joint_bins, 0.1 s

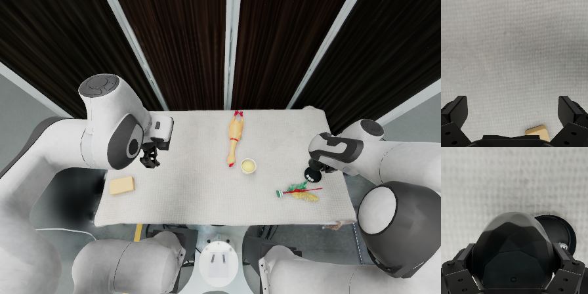R joints -5 10 -15 -142 3 152 12, 449 -419 87, 0 -2 -100, -98 -18 0, 68. L joints 1 -41 1 -153 0 113 45, 333 256 315, 1 -2 -100, -100 -3 -1, 85. Camera 121 19 896, 40 4 -92, 11 -99 0

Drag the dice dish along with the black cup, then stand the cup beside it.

127 135 129 138 130 125 128 83 128 128 128 128 128 128 128 255
